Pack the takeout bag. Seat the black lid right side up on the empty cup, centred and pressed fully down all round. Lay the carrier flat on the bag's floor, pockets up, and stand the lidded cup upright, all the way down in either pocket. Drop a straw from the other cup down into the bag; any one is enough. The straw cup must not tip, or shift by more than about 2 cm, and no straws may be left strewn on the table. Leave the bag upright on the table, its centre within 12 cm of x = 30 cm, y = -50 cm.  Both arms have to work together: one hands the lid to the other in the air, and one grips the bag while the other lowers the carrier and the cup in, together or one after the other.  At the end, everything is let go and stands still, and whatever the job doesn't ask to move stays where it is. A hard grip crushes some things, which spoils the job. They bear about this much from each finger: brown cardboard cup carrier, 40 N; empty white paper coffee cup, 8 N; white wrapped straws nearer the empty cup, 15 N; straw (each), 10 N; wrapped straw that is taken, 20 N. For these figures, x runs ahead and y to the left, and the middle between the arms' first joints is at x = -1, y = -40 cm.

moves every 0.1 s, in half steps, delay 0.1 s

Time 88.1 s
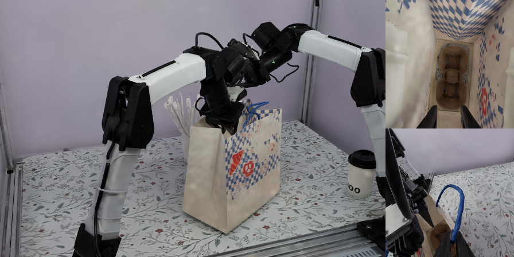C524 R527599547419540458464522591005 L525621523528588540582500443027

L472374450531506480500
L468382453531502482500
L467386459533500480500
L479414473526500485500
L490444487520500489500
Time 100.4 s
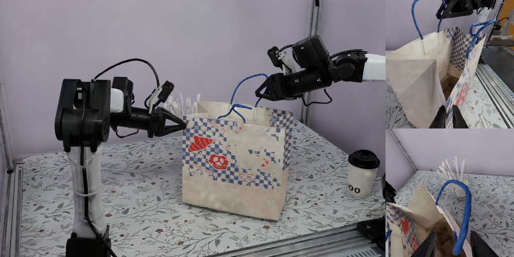C524 R548602542433544560573522565039 L496619527597521512514494401008

R499484508503504506500 L492506503
R501486506503504504500 L494506501
R520472489 L496506497
R539458469 L501506496
R563454454498502500500 L501508496
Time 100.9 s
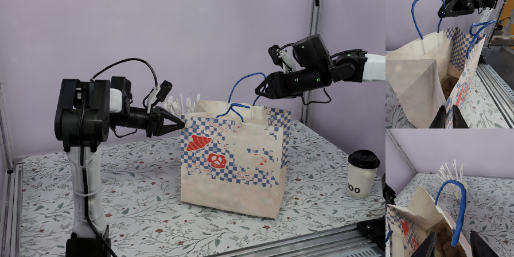C524 R549600543433541562573522564039 L495619528597521514515495401008

R586456447492504497500 L501506496
R582476463491506493500 L500506498
R586512477484508484540
R589544486479510473540
R592558488476510470526
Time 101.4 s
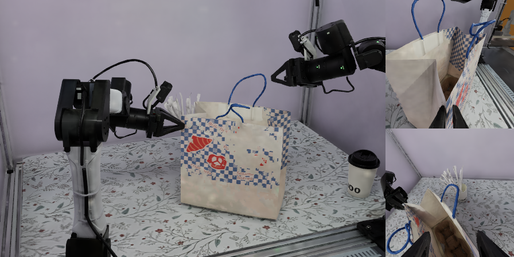C524 R559590535432540562573526563066 L495619528597521514515494401008

R598562489472512470500
R603564496470514472500
R597568497467514473500
R594576494465514473500
R592580492463514473500
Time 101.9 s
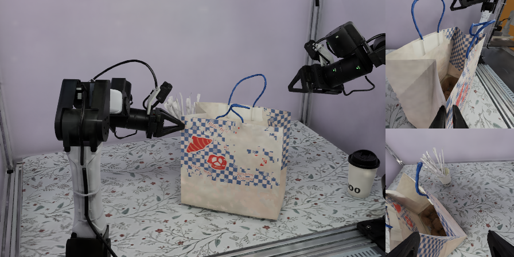C524 R575597536444555562582523553079 L495619528597521513515493401008

R582578491465512475500
R584586489463514473500
R584594487461516473500
R577592486463514475500
R579594484461516475500
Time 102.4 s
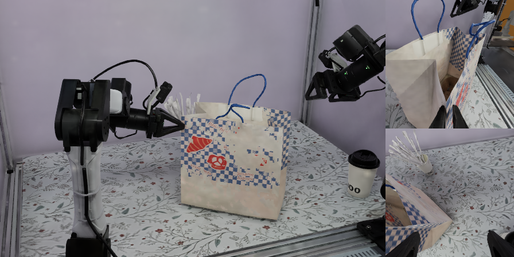C524 R589606539458569559590522539079 L495619528597521513515493401008

R581592485461518477500
R571584481462514479500
R573586480462516479500
R574586478461516479500
R565578479464514481500
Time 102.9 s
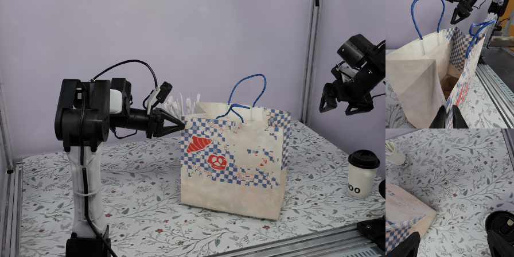C524 R601616542472580553596519521079 L495619528597521513515493401008

R570580477464518481500
R570582477464518481500
R562576474466516483500
R562574474466518483500
R556568473466516485500
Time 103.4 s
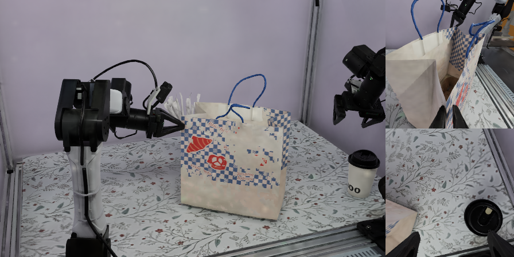C524 R613626544487588546599513502079 L495619528597521513515493401008

R558570474466518485500
R542560471469510488500
R535554468473508490500
R530550470473506492500
R532548470475508493500
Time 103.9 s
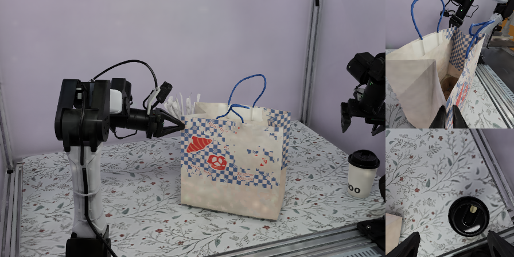C524 R621633545497592540599508490079 L495620528597521513515493401008

R530544472475508493500
R522542471476504495500
R522540471476504495500
R522540471478506495500
R520538472478506495500
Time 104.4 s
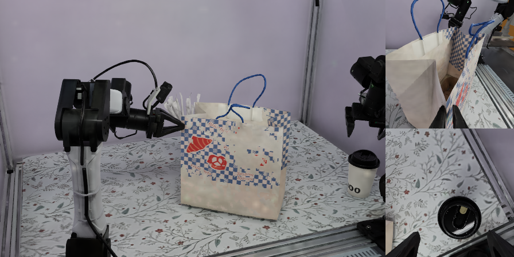C524 R626636545502593536598504483079 L495620528597521513515493401008

R518536472478504495500
R514532474480502497500
R510528473482500498500
R508526473484500498500
R506526473484498498500
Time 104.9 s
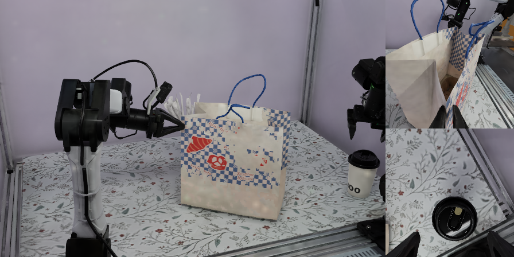C524 R627638545504594534598503480079 L495620528597521513515493401008

R506526473484498498500
R503522474486500498500
R503514480488500500500
R500508484492500501500
R500504488494500501500
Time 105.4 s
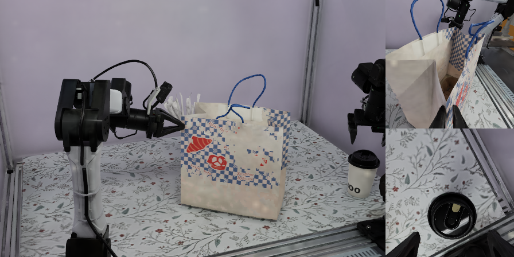C524 R628641543505596529598501481079 L495620528597521513515493401008

R499502492
R501500496
hold
hold
hold
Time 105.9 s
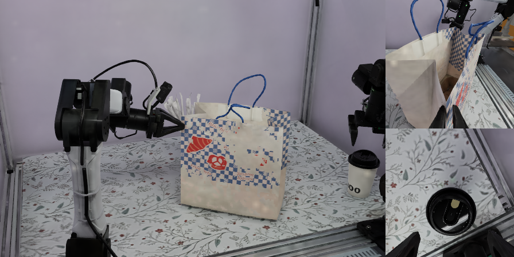C524 R628641541504596527598501481079 L495620528597521513515493401008

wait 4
R502514516494500501500
R502526527488500502500
R503532535486500502500
R496524532492498503500
R494518529497496504500
R495512525503496504500
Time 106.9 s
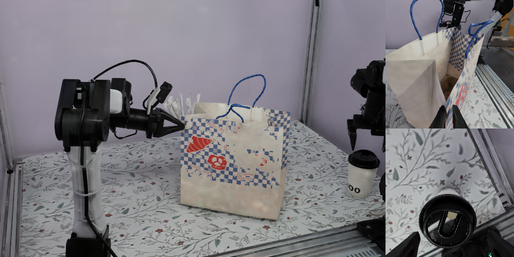C524 R629646544505599516598498479079 L495620528597521513515493401008

R497516524499498504500
R497518524
R495516520
R496514516501498504500
R496516512
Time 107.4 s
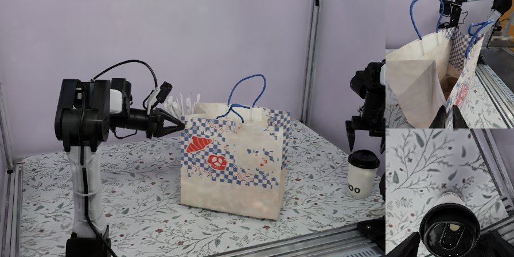C524 R629648547504599515598499480079 L495620528597521513515493401008

R496520512
R495516509
R494510511
R496502512
R497502510
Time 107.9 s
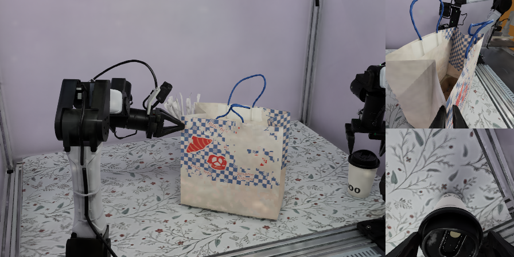C524 R629651547503599514598500480079 L495620528597521513515493401008

R497502508
R497502508
R497502508
R497502504
hold
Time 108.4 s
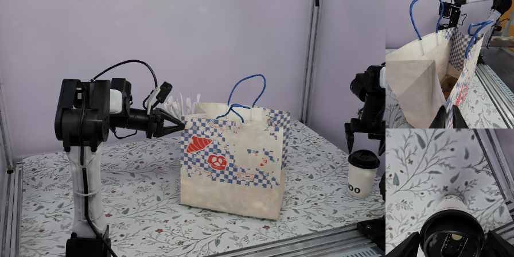C524 R629651548502599515598501480079 L495620528597521513515493401008

hold
hold
hold
R500500500500500500468
R500500500500500500468
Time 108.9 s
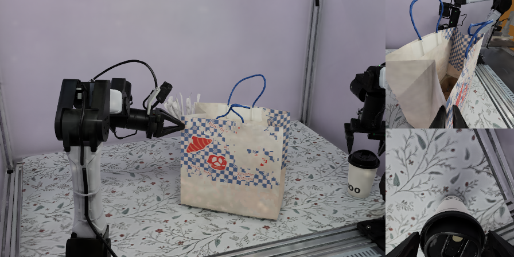C524 R629651548502599515598501480074 L495620528597521513515493401008

R500500500500500500480
R500500500500500500485
R500500500500500500485
R500500500500500500485
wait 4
R500500500500500500517
R500500500500500500517
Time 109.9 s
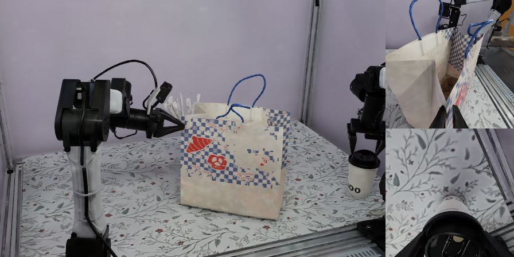C524 R629651548502599515598501480064 L495620528597521513515493401008

R500500500500500500515
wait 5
R498478486506500499500
R494458471513500496500
R494438457519500494500
R495426447523502493500
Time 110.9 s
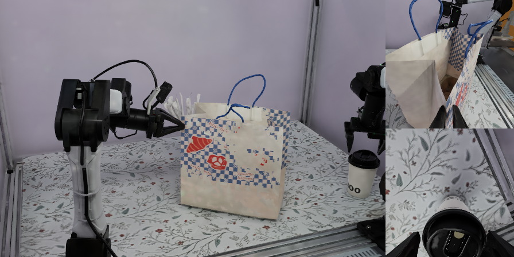C524 R628649547501598519598502482079 L495620528597521513515493401008

R505442460515506494500
R509462477507508495500
R513480490501510494500
R511486495501508494500
R510486499501506494500
